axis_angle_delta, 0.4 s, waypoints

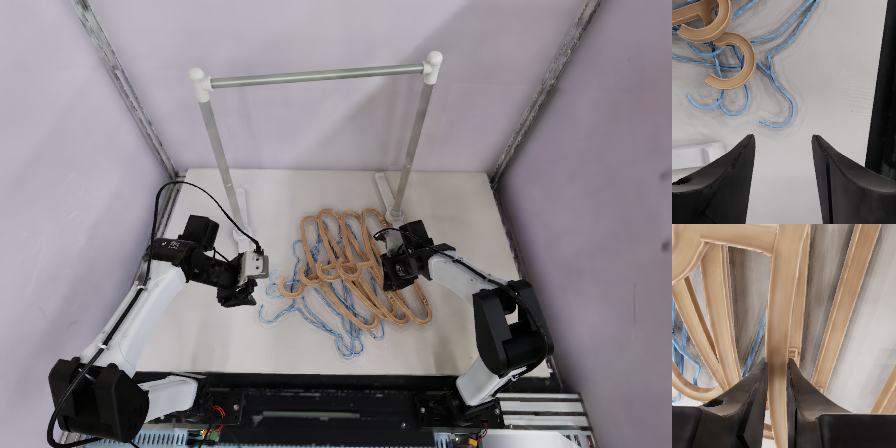R 309 -156 53, 27 42 -87, 50 -83 -25, 12. L 223 183 182, 7 -70 -71, -99 -10 0, 42. Camera -116 -4 958, 57 0 -82, 1 -100 1

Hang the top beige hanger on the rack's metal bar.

right position: -3.0 1.5 4.9; rotation: -0.12 -0.18 0.97 14.5; gripper: 0.0
left position: 0.0 -0.1 0.0; rotation: 0.02 -0.54 -0.84 0.4; gripper: 4.2
